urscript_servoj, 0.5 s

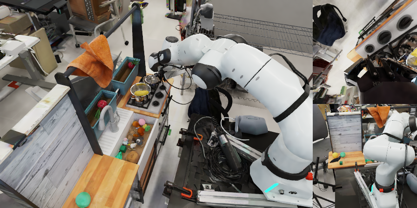R joints -24 75 -24 -62 39 145 -20, 611 -516 81, 18 -14 -97, 61 79 0, 30. Camera 279 460 926, 25 -65 -72, -93 -36 0
servoj([-0.4219, 1.3126, -0.4184, -1.0871, 0.6782, 2.5298, -0.3548])
rq_move(169)

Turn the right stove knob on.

servoj([-0.4684, 1.4207, -0.4414, -0.8917, 0.6152, 2.3683, -0.2713])
rq_move(168)
